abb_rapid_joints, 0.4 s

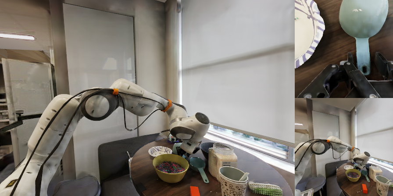R joints -9 27 5 -97 41 125 80, 708 57 19, 18 56 -81, 95 -30 1, 43. Camera 165 -553 434, 44 90 -7, 90 -44 -3
MoveAbsJ [-9.0,26.7,4.6,-96.5,40.8,124.9,79.9], vmax, fine, tool0;
g_MoveTo 42.8;

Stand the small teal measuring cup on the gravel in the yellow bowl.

MoveAbsJ [-8.2,19.3,1.6,-100.0,36.8,124.4,93.6], vmax, fine, tool0;
g_MoveTo 24.2;
